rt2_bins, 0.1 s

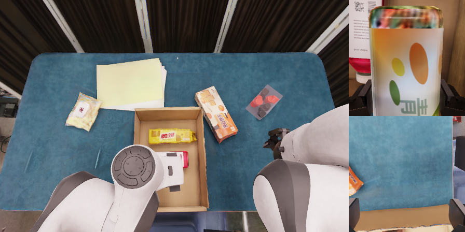R 330 -253 311, -2 -1 -100, -100 0 2, 85. L 277 60 198, -1 0 -100, -99 -16 1, 55. Camera 248 -4 876, 33 1 -94, 7 -100 1

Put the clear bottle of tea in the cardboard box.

0 128 128 128 128 128 128 0 126 118 127 128 128 124 129
